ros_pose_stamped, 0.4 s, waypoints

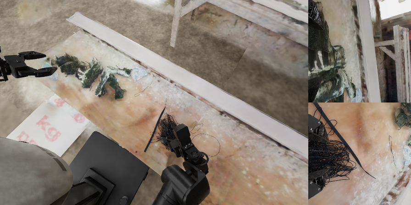R 390 -287 34, 37 55 -75, 82 -57 -1, 55. L 377 349 191, 80 -18 -57, -25 -97 -4, 92. Camera 247 -292 755, 31 19 -93, 50 -87 -1
right_pose: {position: {x: 0.3897, y: -0.2868, z: 0.0342}, orientation: {x: -0.828, y: -0.435, z: -0.311, w: 0.168}}
right_gripper: {position: 0.0551}
left_pose: {position: {x: 0.3774, y: 0.3487, z: 0.1911}, orientation: {x: 0.878, y: -0.120, z: 0.461, w: 0.040}}
left_gripper: {position: 0.0924}

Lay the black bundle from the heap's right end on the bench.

right_pose: {position: {x: 0.4010, y: -0.2704, z: 0.0833}, orientation: {x: -0.767, y: -0.511, z: -0.367, w: 0.127}}
right_gripper: {position: 0.0558}
